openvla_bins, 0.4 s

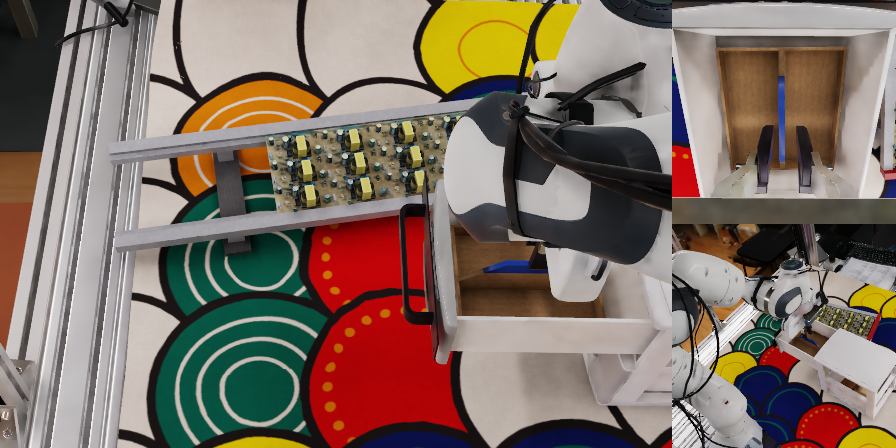R 196 25 830, -3 54 84, 0 -84 54, 18. Camera 892, 2 -54 -84

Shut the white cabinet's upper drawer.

87 118 113 128 128 128 57
